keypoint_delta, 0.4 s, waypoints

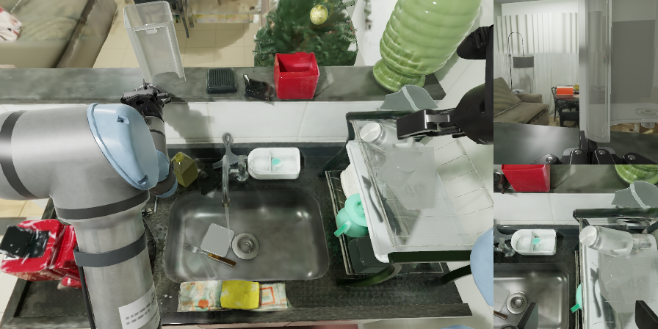R 301 354 299, 1 87 49, 100 -2 2, 88. L -286 556 648, -23 1 97, 97 0 23, 4. Camera 901, 1 84 55, 100 -1 0

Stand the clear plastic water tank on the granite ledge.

L497502501495500499504500501
